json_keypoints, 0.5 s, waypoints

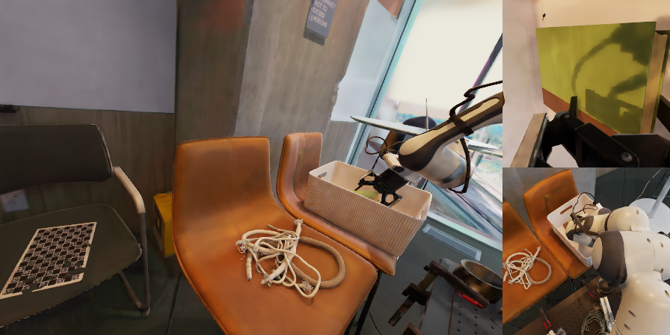R 619 -290 41, 43 2 -90, -89 -13 -43, 85. Camera 393 546 398, 68 -62 -39, -61 -78 16
{"arm": {"points": [566.8, -292.8, 149.1, 665.8, -283.2, 63.8, 572.1, -296.5, 18.3]}}

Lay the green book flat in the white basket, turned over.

{"arm": {"points": [545.6, -292.9, 102.8, 644.8, -280.8, 18.3, 551.8, -293.3, -28.0]}}
